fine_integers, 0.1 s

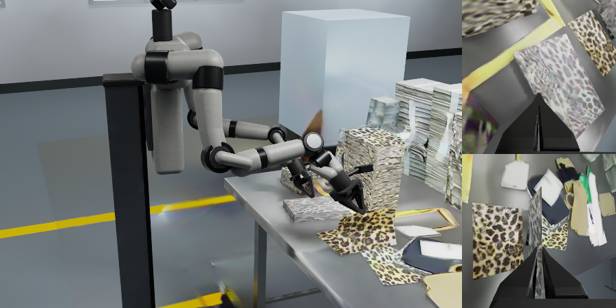R 564 -344 126, 54 -32 -78, 11 -89 44, 8. L 531 -21 38, 39 -46 -80, -47 -84 26, 0. Base. Camera -118 -1677 834, 20 92 -34, 98 -21 0
56380,-34382,12646,26145,3282,7267,834,53142,-2066,3807,25973,-5614,7023,0,0,0,0

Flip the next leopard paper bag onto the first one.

56410,-33669,12522,25975,3324,7260,0,53150,-2062,3811,25983,-5613,7017,0,-19,12,2
